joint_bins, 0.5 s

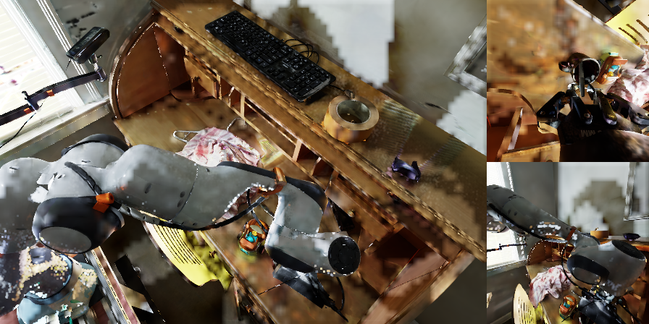R joints -21 40 -21 -88 37 117 -78, 582 -351 112, 13 31 -94, -36 90 24, 37. Camera 293 -465 978, 35 44 -83, 79 -62 0

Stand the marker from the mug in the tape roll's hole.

128 128 128 128 128 128 128 104
